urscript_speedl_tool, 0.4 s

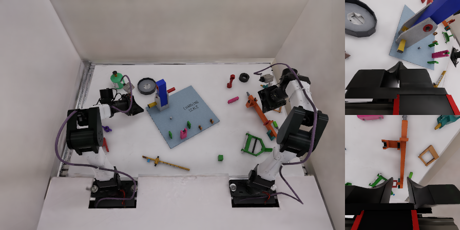R 454 843 521, -10 95 29, 93 -2 36, 42. L -171 889 551, 78 42 45, 62 -48 -62, 2. Camera 950, -1 87 50, 100 1 0

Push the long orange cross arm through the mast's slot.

speedl(in_tool([-0.010, 0.005, 0.033, 0.03, -0.03, 0.03]), a=5) # right
rq_move(142) # right
speedl(in_tool([0.000, 0.000, 0.000, 0.00, 0.00, 0.00]), a=5) # left
rq_move(248) # left
